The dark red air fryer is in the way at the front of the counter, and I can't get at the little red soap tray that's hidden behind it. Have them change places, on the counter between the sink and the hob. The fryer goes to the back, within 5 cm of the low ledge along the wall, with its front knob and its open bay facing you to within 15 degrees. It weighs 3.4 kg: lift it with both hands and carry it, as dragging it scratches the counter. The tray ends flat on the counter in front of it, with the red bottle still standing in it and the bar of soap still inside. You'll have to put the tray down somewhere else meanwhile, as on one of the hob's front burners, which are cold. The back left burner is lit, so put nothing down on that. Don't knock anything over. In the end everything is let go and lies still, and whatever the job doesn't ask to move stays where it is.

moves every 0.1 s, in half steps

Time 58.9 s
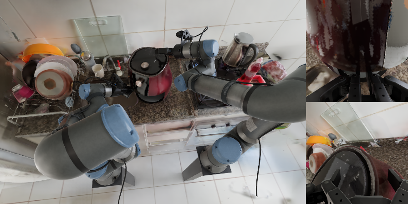C559 R506661428427549547568556547087 L467704395566559547558499419013

R494498518498490501500 L518488522503496497500
R495496525498490501500 L520488527504494499500
R494498518498492501500 L516488523
R494500518500490503500 L515488521503496500500
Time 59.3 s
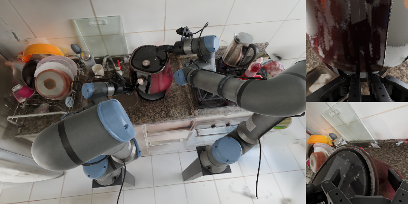C559 R507661433425549544566556550087 L469704398564559549561500421013

R495498519498490501500 L518488524502496499500
R495496525498490501500 L520486527504494499500
R494496518498492501500 L518486524
R494500518500492503500 L515486521504496499500
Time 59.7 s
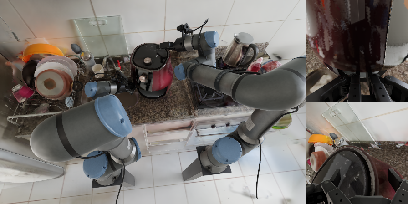C559 R508660438423549541564556552087 L471704402562559552564499424013

R495500519501490502500 L518488524503496500500
R495498525500490500500 L519486529504494499500
R494496518500492500500 L518486524
R493498516498492501500 L516488523504496499500
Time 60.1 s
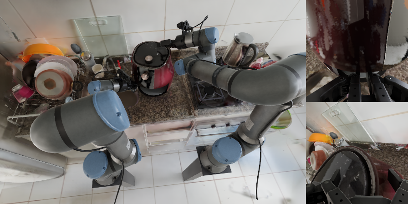C559 R508660443422550539563556554087 L473704405560559554567499426013

R495498519500490503500 L518486524503496500500
R495498525498490501500 L519486529504494499500
R494498518498492501500 L516484526
R493498516498492501500 L515486524504496499500
